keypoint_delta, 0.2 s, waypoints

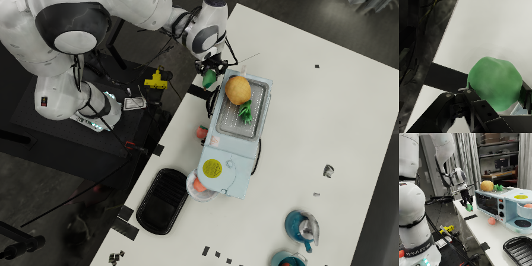R 48 888 463, 0 97 -24, 100 0 -2, 50. Camera 947, 0 97 23, 100 0 0

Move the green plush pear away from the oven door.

R500501516553500494472500507
